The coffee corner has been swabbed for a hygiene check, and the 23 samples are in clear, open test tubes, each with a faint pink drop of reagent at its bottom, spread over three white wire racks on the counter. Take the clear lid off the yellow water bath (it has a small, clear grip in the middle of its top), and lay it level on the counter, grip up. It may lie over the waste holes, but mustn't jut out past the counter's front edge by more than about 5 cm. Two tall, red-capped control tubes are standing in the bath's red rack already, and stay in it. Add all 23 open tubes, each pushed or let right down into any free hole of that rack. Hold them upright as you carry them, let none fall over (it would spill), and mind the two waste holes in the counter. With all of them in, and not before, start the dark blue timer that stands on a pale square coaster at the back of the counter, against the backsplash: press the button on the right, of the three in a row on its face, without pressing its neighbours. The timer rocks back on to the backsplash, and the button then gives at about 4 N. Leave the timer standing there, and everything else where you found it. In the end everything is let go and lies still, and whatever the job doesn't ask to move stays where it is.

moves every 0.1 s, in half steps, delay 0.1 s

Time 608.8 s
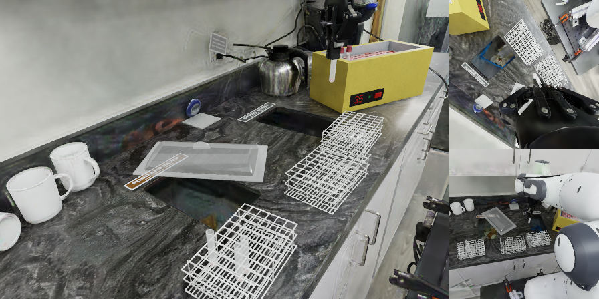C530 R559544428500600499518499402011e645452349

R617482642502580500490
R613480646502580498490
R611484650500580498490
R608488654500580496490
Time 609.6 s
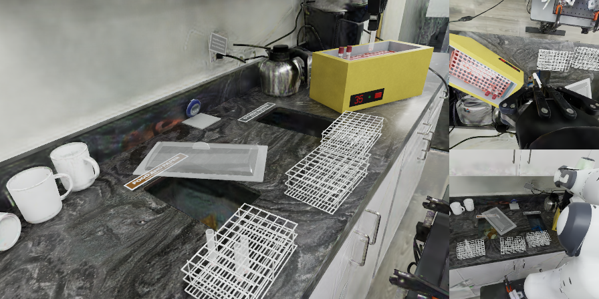C530 R596538470500600501441500419011e642452360

R604502663498556500490
R603504665496556500490
R598506661496554500490
R596508659496552500490
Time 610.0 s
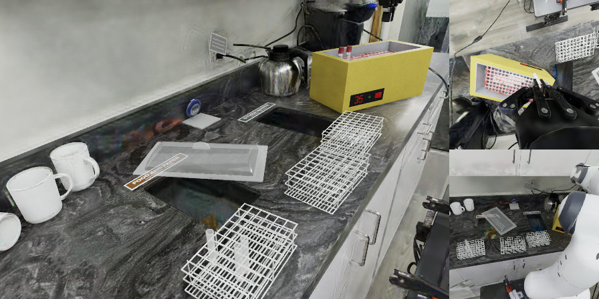C530 R614536492501600501419501441011e637455373

R576534639498544500490
R561558618498534500490
R534578580498522502490
R514584551498512502490
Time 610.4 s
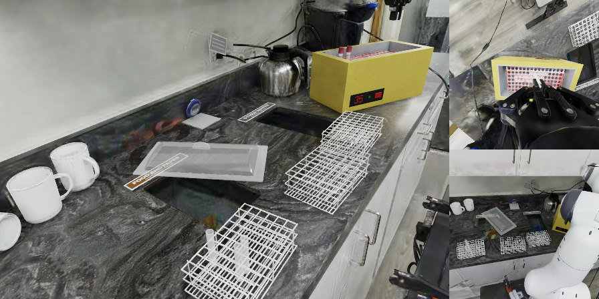C530 R627540509501600500409501459011e633462388

R503574534500506502490
R500560524
R499546520504502504490
R501540516504502506490
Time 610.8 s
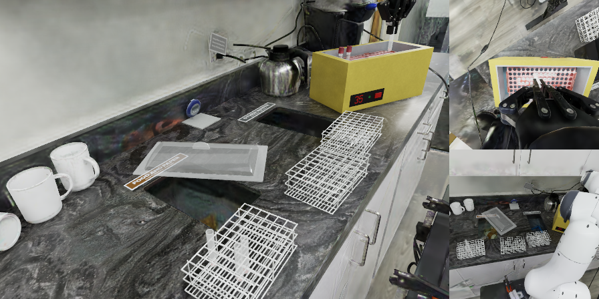C530 R628550512503600498408502462011e631466394

R501534512504502506490
R501532508504502506490
R503528508504502506490
R500526506504502506490
